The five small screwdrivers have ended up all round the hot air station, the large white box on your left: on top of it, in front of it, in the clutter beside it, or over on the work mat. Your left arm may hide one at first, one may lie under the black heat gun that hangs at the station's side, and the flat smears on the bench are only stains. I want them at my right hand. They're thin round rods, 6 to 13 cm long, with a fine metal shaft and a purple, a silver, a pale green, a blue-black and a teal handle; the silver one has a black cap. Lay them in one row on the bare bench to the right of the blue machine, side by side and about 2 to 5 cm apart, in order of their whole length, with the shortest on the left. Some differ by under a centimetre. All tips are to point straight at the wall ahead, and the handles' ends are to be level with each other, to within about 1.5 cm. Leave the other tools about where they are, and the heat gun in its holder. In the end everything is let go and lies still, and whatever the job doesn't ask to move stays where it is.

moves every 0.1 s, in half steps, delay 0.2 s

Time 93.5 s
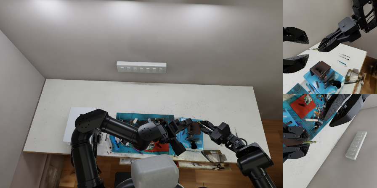C563 R592767333457559569579486560008e636726207 L570752328575557535451582470029e440699308

R681738439475576518492e419628469
R596748424471560521492e415620489
R527712435475542518492e426596504
R490636463485522512492e451560508
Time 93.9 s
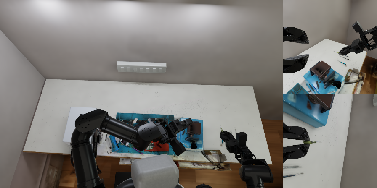C563 R636807326493567574599498511008e624747198 L570752328575557535451582470029e440699308

R488556489495508506492e481524506
R497510501
hold
hold
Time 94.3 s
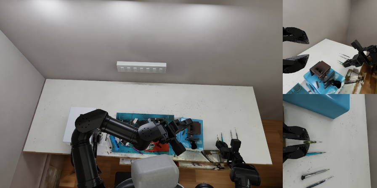C563 R636831319498573568600506496008e615759198 L570752328575557535451582470029e440699308

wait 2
R503512499
R503524499
R501532498
R498520499
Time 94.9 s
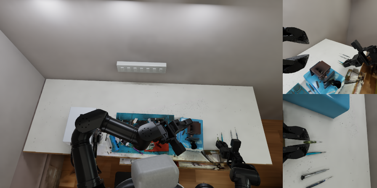C563 R637832319499573568600506495008e615759199 L570752328575557535451582470029e440699308

R496514498
R497510501
R498508499500500500514
R498504499500500500511
